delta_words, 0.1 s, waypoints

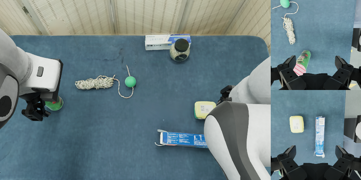R 248 577 137, 2 100 -1, -5 -1 -100, 85. L -247 537 191, 0 100 4, -5 4 -100, 85. Camera 871, -1 93 37, 100 1 0

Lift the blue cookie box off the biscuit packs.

R left 10 down 60 near 10 tipaway 0
